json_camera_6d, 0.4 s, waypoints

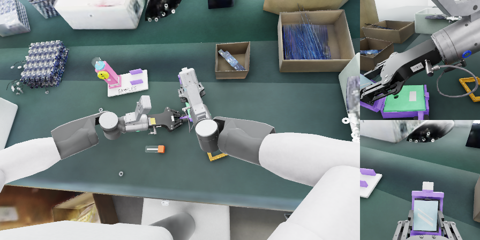R 32 -123 763, -18 -64 75, 95 -30 -3, 41. L 15 -7 780, 95 -10 29, 21 91 -37, 10. Camera 737, -18 -33 -92
{"right": {"position": [0.032, -0.123, 0.763], "rotation": [-0.238, -0.710, -0.663, 0.955, -0.296, -0.026], "gripper": 0.041}, "left": {"position": [0.015, -0.007, 0.780], "rotation": [0.222, -0.409, -0.885, 0.206, 0.907, -0.367], "gripper": 0.010}}

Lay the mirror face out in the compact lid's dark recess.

{"right": {"position": [0.037, -0.121, 0.766], "rotation": [-0.252, -0.722, -0.644, 0.958, -0.281, -0.059], "gripper": 0.029}, "left": {"position": [0.015, -0.007, 0.779], "rotation": [0.222, -0.409, -0.885, 0.205, 0.907, -0.368], "gripper": 0.000}}
